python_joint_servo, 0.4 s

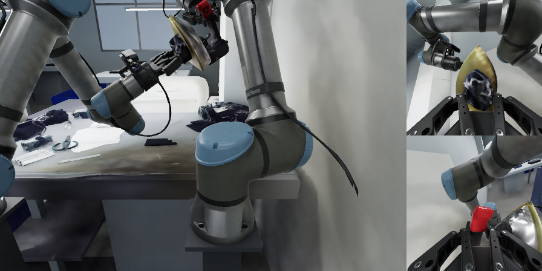R joints -66 -116 -47 -173 90 -158, 382 -284 480, -84 -36 -40, -23 91 -34, 38. L joints -118 -126 -118 99 59 -10, 361 -190 386, 36 -78 51, -86 -49 -15, 53. Camera -433 -277 412, 93 2 -37, 2 -100 -1
right.servo_j([-1.154, -2.026, -0.820, -3.014, 1.564, -2.756])
right.gripper.move(0.038)
left.servo_j([-2.062, -2.203, -2.052, 1.723, 1.036, -0.176])
left.gripper.move(0.053)

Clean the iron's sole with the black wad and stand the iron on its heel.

right.servo_j([-1.154, -2.026, -0.819, -3.014, 1.566, -2.756])
right.gripper.move(0.000)
left.servo_j([-2.062, -2.342, -1.934, 1.765, 1.015, -0.174])
left.gripper.move(0.016)
